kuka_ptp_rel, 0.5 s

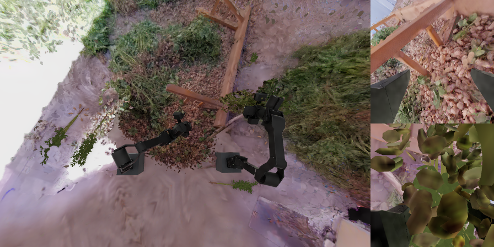R joints -13 79 69 -41 -3 -102, 364 -441 322, 62 -10 -78, 78 2 62, 55. L joints -59 112 56 22 -21 35, 307 -33 185, 71 -48 -51, -69 -33 -65, 85. Camera 88 32 1029, 21 -7 -97, -1 -100 7

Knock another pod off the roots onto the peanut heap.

R: PTP_REL {A1 -14.41, A2 4.06, A3 3.46, A4 6.80, A5 2.53, A6 21.70}
R: GRIP(21.3)
L: GRIP(86.0)
